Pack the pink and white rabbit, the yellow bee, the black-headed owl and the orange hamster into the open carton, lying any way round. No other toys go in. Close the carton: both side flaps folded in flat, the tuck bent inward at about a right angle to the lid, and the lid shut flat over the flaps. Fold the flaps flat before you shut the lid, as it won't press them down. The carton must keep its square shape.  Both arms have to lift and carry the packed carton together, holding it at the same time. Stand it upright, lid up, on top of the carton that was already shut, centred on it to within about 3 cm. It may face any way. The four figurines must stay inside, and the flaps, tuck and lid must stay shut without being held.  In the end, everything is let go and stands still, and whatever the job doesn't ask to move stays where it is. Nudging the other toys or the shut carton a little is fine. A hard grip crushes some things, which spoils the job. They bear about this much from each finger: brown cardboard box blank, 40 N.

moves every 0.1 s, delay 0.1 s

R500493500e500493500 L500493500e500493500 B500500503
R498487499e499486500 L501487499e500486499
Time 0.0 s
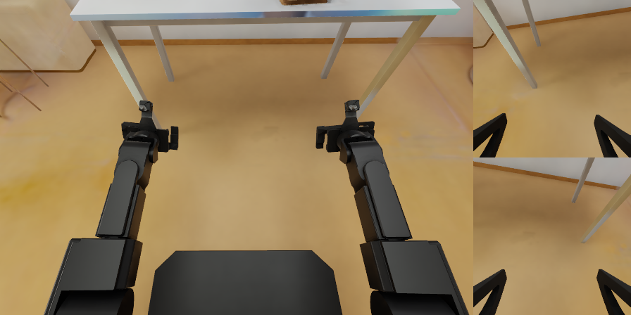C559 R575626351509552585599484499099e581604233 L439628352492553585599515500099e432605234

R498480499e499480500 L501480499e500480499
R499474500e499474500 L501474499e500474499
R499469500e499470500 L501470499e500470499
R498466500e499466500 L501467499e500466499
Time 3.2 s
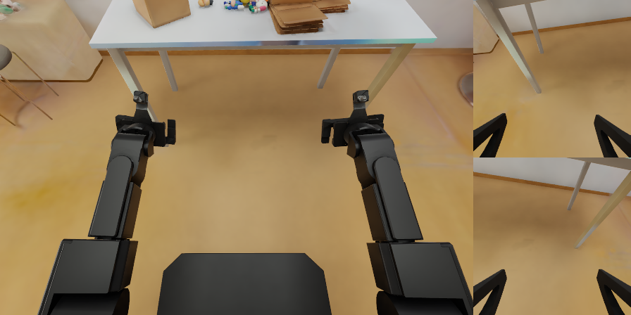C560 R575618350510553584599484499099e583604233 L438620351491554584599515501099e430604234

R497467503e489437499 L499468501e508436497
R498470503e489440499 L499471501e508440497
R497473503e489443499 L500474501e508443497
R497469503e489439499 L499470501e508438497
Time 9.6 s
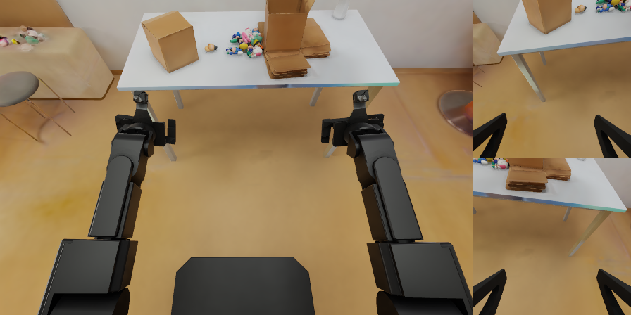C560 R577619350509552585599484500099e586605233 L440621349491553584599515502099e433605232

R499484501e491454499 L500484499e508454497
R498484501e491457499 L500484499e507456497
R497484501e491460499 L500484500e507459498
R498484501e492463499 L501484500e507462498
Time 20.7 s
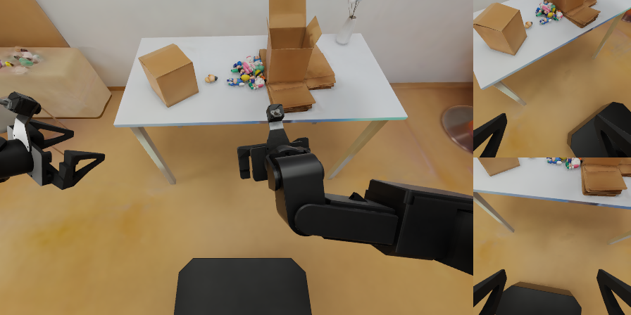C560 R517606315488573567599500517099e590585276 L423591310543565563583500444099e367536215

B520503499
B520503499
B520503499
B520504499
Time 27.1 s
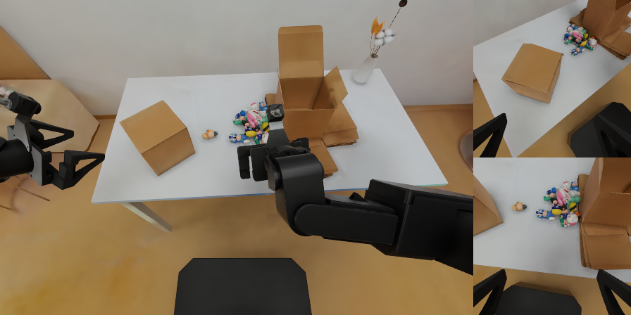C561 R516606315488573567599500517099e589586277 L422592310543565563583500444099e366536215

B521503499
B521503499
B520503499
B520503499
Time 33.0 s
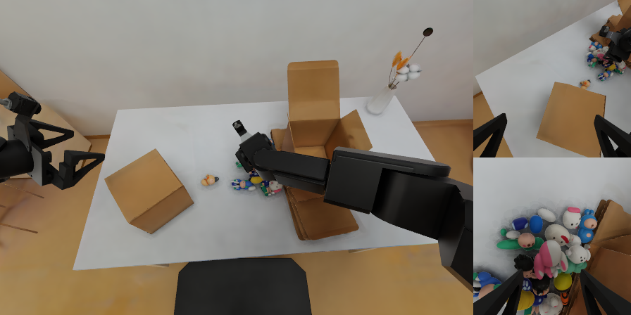C560 R517650338513591540583469546062e575580289 L424591312543565563582500443099e367536217

hold
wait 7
R503509500
R506518499
R508524501
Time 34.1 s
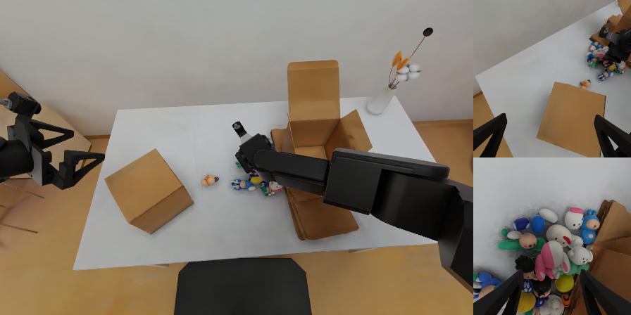C560 R517652338512591540583469546062e574580289 L424591312543565563582500443099e367536217

R507522506
R505514510
R506511509
R509513506
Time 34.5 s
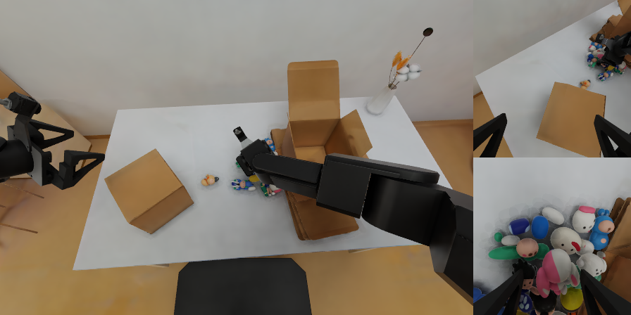C560 R517659339510591540583470547061e572583287 L424591312543565563582500443099e367536217

R514515505499502497500
R516513502498502497495
R519511500498503496495
R521510500499503496490
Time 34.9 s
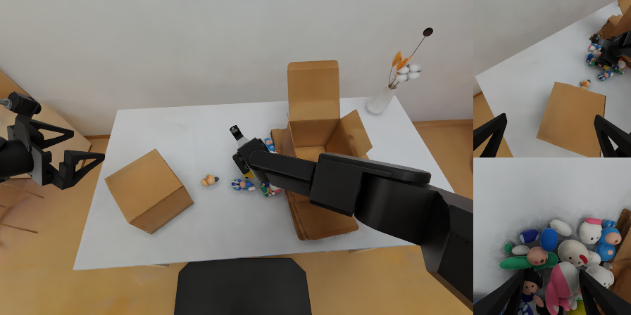C560 R513660341507591541584472547058e569583288 L424591312543565563582500443099e367536217

R521510501499503496490
R520511500499502496490
R520510500498502496491
R519510499498503496490
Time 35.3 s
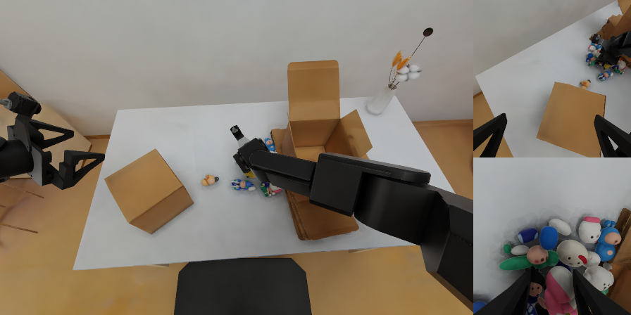C560 R514660342508591541584472547043e569583288 L424591312543565563582500443099e367536217

R515507499499502497490
R514507499499501497490
R509504498499500498490
R500501498500500500490
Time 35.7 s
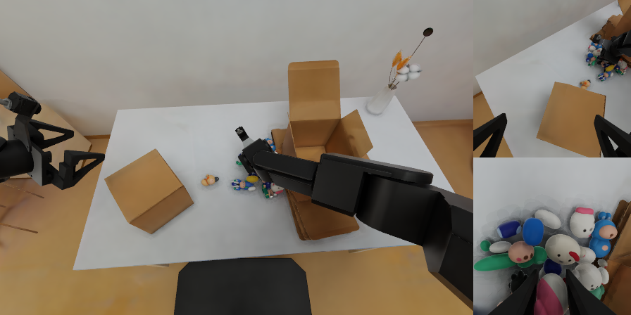C560 R519662342512591540584470545030e570583287 L424591312543565563582500443099e367536217

R500500498500500500490
R499501498500500500495
R499500498500500500495
R499497498500500500495
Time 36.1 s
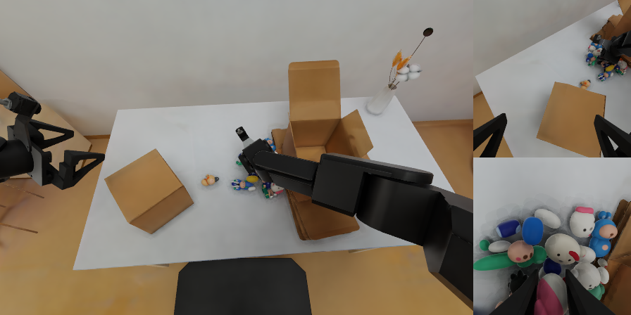C560 R519662342512591540584469545029e570583287 L424591312543565563582500443099e367536217

R499494498500500500505
R498489500
R497486501
R494474500
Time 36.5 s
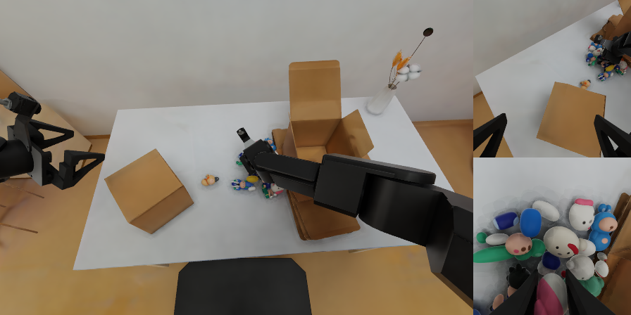C560 R520662340514592537584469545029e572583287 L424591312543565563582500443099e367536217

R489463498502498502500
R482456500504496504500
R478456502504496504500
R482464510505497504500
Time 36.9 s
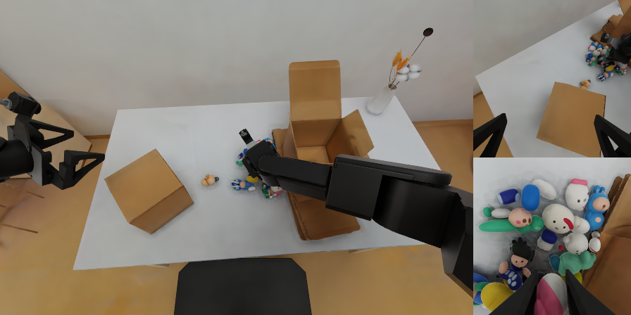C560 R522656333515593533584470545029e576582287 L424591312543565563582500443099e367536217

R485472517506497503500
R490479516505498502500
R490481516505498502500
R491480516505498502500
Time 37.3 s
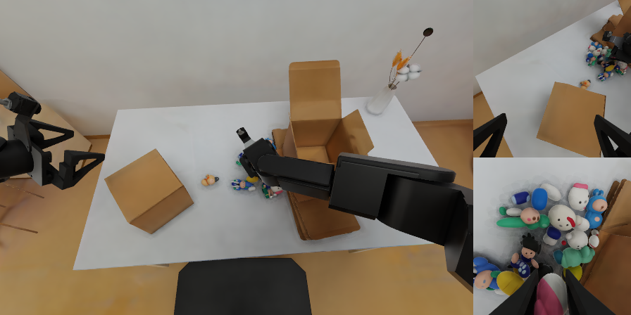C560 R520653332514593534584471546029e577581287 L424591312543565563582500443099e367536217

R491480516505499502500
R492484513504499502500
R494492506
R496497501
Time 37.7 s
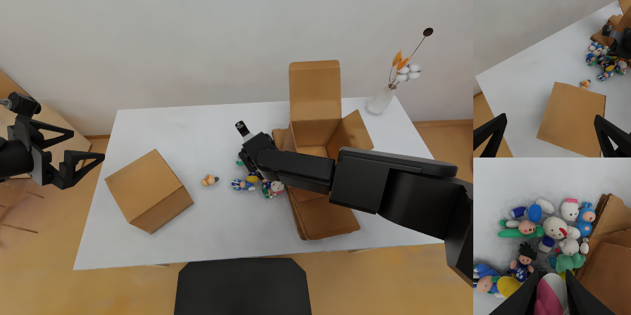C560 R519649336513592537584470546029e577579289 L424591312543565563582500443099e367536217

R497498501
R498498501
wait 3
R498477500503503503500
R496456500506506507500
R490437499510507512500
R493431499512511514500
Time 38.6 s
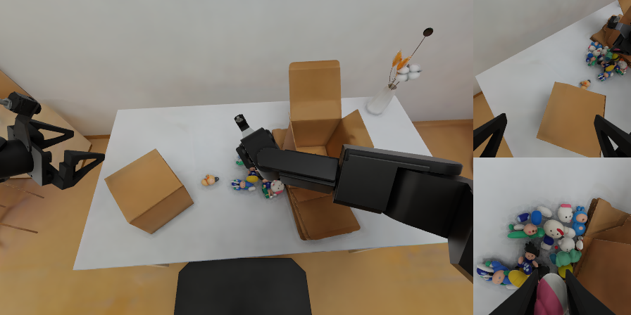C560 R517638336511590542588472538029e579578290 L424591312543565563582500443099e367536217

R497432496512511515500
R502435495512510515500
R520438498511510514500e526475508
R531440500511510513500e533470507
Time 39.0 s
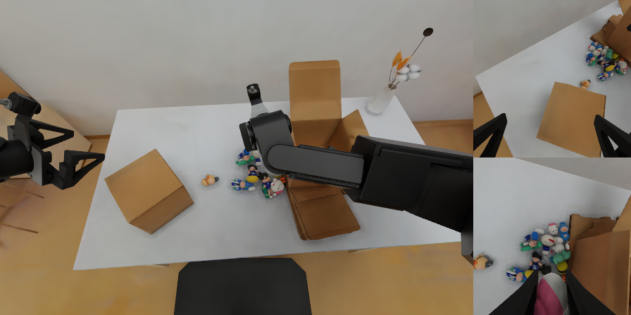C560 R518612335503582557597485517029e585573291 L424591312543565563582500443099e367536217

R542448502510508509500
R544462497507506508500
R555481498502505506500
R563494500500503504500
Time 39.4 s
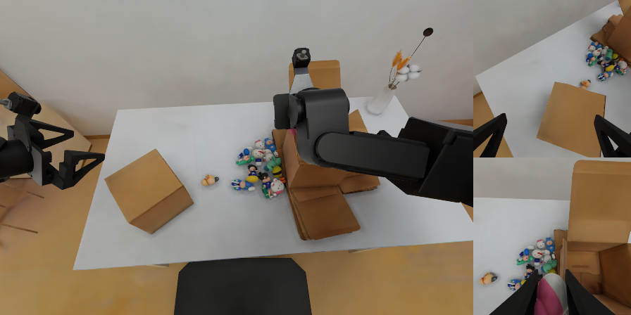C560 R533592337499574567600496506029e600564289 L424591312543565563582500443099e367536217

R567511497497503501500
R565519495495503500500
R550524498494503499500
R538530498493503498500
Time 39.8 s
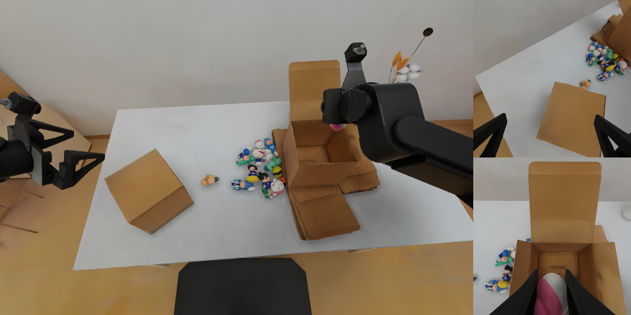C560 R557593338498574567600498505029e619562273 L424591312543565563582500443099e367536217

R520546498489503498500
R514558497487504496500
R509564497486503496500
R503565495485502497500
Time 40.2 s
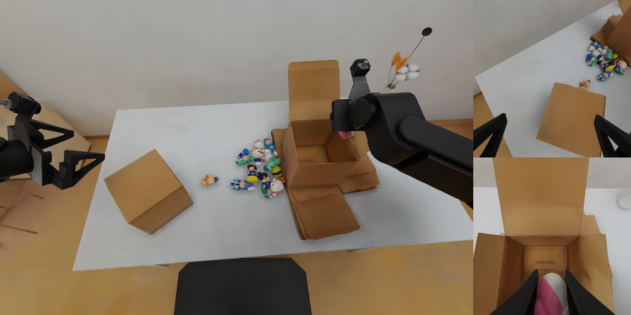C560 R563605340502580560600495504029e621564268 L424591312543565563582500443099e367536217

R505566493485503496500
R507565493486503495500
R508561492487503495500
R508558489488503495500
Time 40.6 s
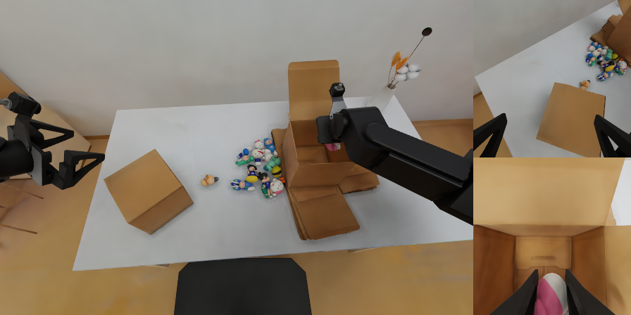C560 R563624341506588548600492504029e616569271 L424591312543565563582500443099e367536217

R509554488489502496500
R509553487490502496500
R510547488492503496500
R507542487493502497500
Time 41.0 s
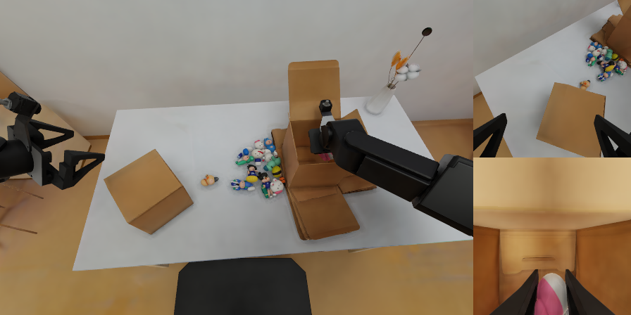C560 R565640341510591540599487503029e611574272 L424591312543565563582500443099e367536217

R505535487494502499500
R505530487495502499500
R505523487496502499500
R504516488496501500500
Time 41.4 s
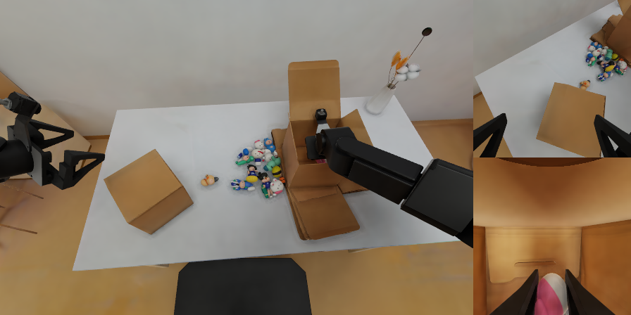C560 R566648341512592538599486503029e608576272 L424591312543565563582500443099e367536217

R503513488496501500500
R504512489497501500500
R504512489497501500500
R505512489496502499514
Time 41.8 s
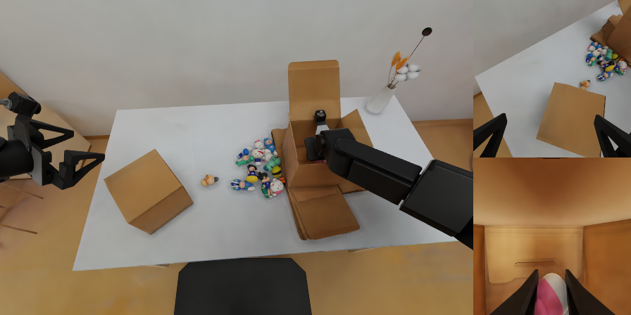C560 R565649340512592537599486503029e607577272 L424591312543565563582500443099e367536217

R504510490497501499514
R502505497499500500510
R500503497
R501501498
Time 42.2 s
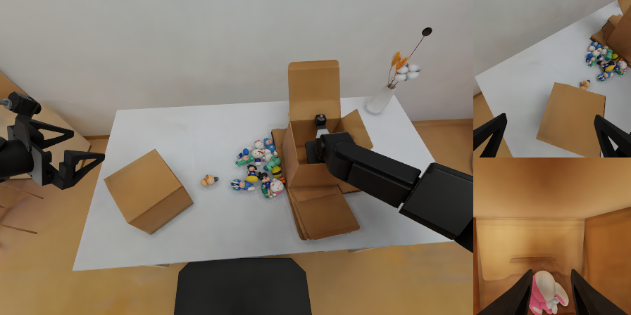C560 R566651338512593535599486503041e608577271 L424591312543565563582500443099e367536217

hold
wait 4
R497481499502500504500
R495463497505500507500
R493446497508499509500
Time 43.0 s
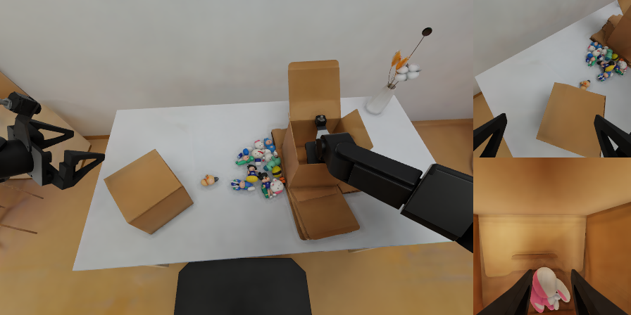C560 R565649337510593535599488503042e609577270 L424591312543565563582500443099e367536217

R493439499510498510500
R490432500513497508500
R490428499516498504500
R483429498516497502500
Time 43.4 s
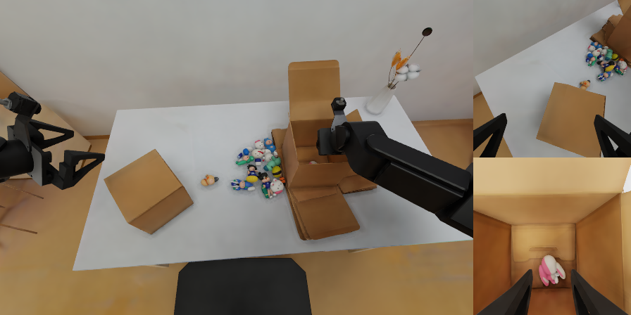C560 R565627336502588547600497501042e618571266 L424591312543565563582500443099e367536217

R476431499515497503500
R462440501513497502500
R450449500511496502500
R431465496507495503508
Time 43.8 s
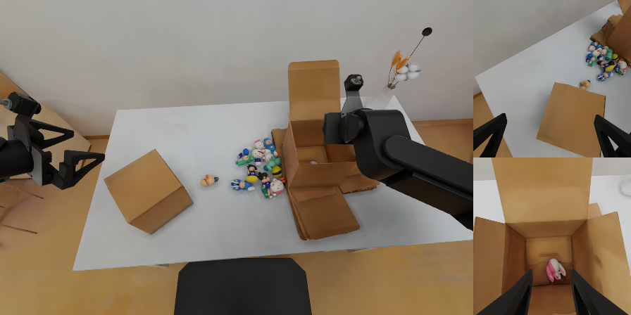C560 R559606334504580560600496498042e617568269 L424591312543565563582500443099e367536217

R425473493504496502508
R431490496501496501506
R442503500501498500500
R457530500497503498500
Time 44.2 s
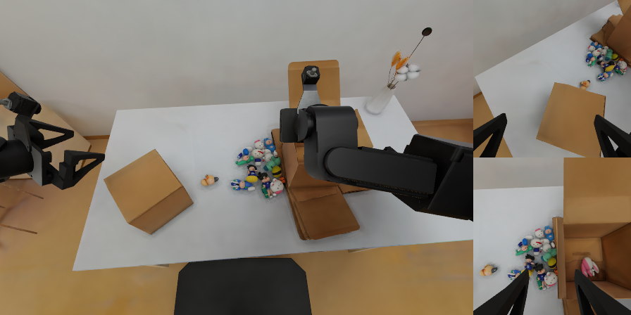C560 R532600330499578562600500501050e598570286 L424591312543565563582500443099e367536217

R459545500494504498500e451532498
R466554499491507498500e454539485
R471565491488508499500
R490562495485511498500
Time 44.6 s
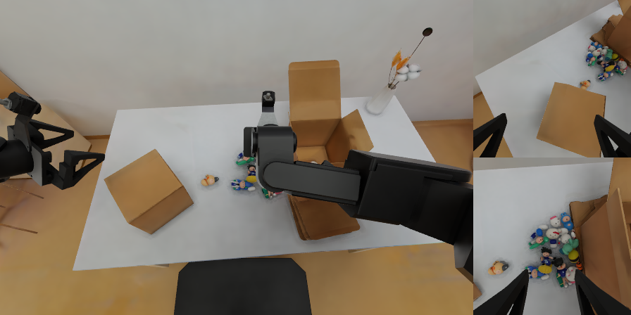C560 R516618328503584555600499496050e580581286 L424591312543565563582500443099e367536217

R506560496481514498500
R519555499482515498500
R525554497481516498500
R519545499483513498500
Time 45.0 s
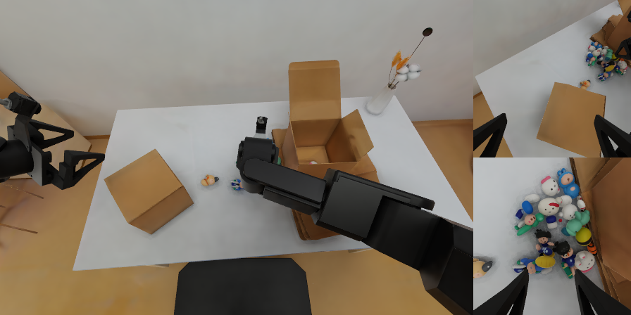C560 R517641325511595531598495481050e572590279 L424591312543565563582500443099e367536217

R510536504487511498500
R503518506493506499500
R502506503497503499500
R501499503
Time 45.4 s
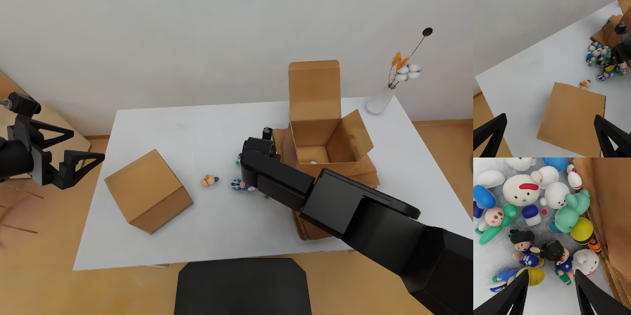C560 R521654325515598514595489471050e567592277 L424591312543565563582500443099e367536217

R501498504
R501498504
R501498504
R500497503
R500497503
R499498502
R499499501
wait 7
R501499500501489499500
R502498499501477498500
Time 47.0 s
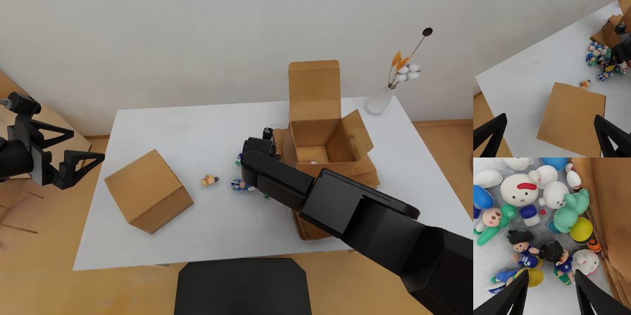C560 R520654325515598514596489473050e568592277 L424591312543565563582500443099e367536217

R506497498502472497500
R509495500503472497500
R504494499503471498496
R501493499503470498500
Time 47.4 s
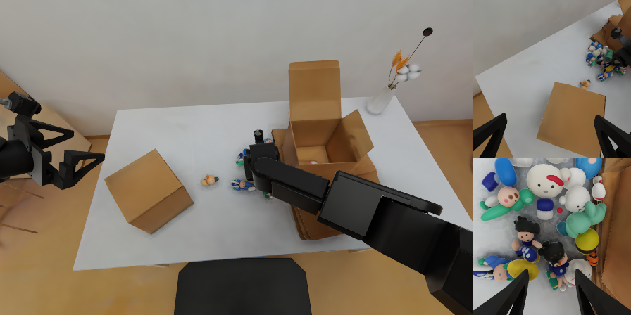C560 R521655324511598519599487510050e576590278 L424591312543565563582500443099e367536217

R503494498503471498495
R504494499503471498500
R505495498502472497500e522479513
R504495498503472497500e519478514
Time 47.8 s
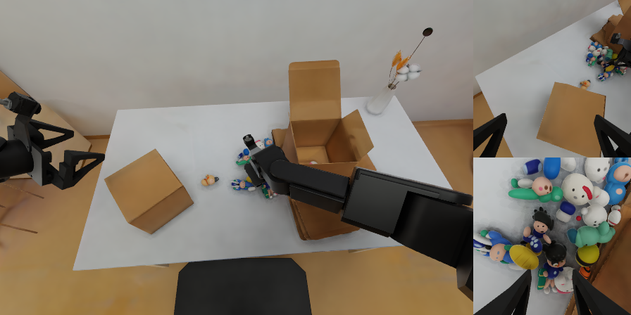C560 R521654323504597525586484549044e585585280 L424591312543565563582500443099e367536217

R503494499503475497500
R505496497502480497500
R503497498501488499500
R503497499501496500500
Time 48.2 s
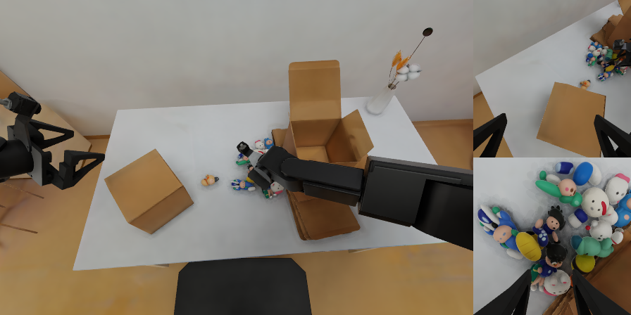C560 R521653322499596527566481573044e589579284 L424591312543565563582500443099e367536217

R502497500
R501497499
R502497499
R502497499
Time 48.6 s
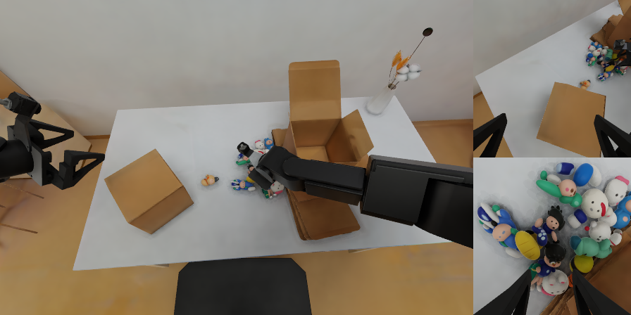C560 R522653323498596527565481574044e590578284 L424591312543565563582500443099e367536217

R502498500
hold
hold
hold
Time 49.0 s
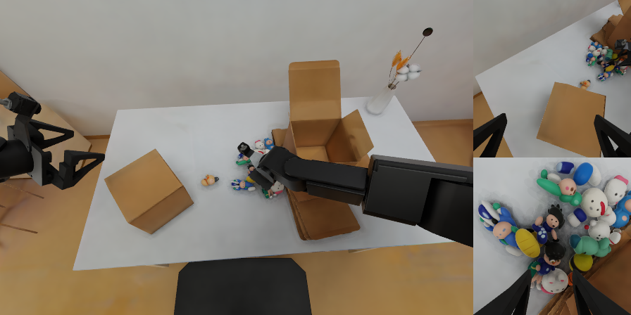C560 R522653322498596527564480574044e591578284 L424591312543565563582500443099e367536217

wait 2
R502509503500500499495
R504517506500500500495
R506524508
R505526506499502498500
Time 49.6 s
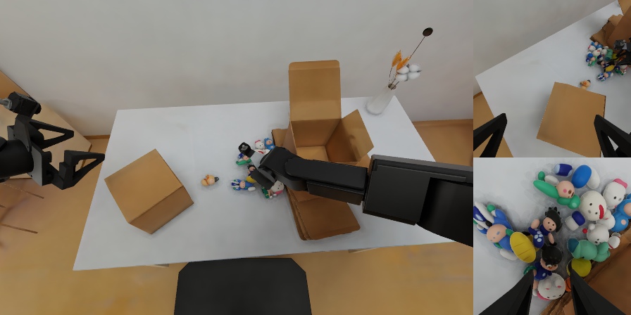C560 R523655325497596529563479574039e590578284 L424591312543565563582500443099e367536217

R499523501
R498520498
R500519497497501499500
R501519496497501499500
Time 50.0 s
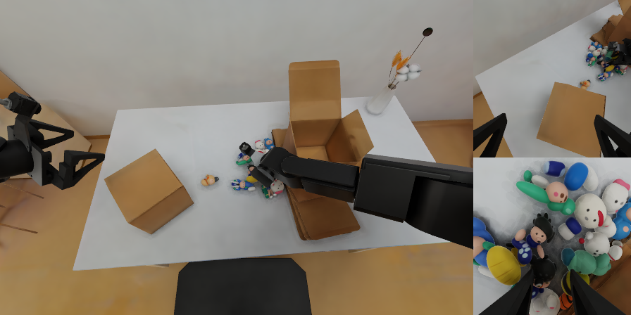C560 R523660328498595531564478574039e587579285 L424591312543565563582500443099e367536217

R500515495498501499495
R500512492498501499495
R499510491498501499492
R499510491497501500492
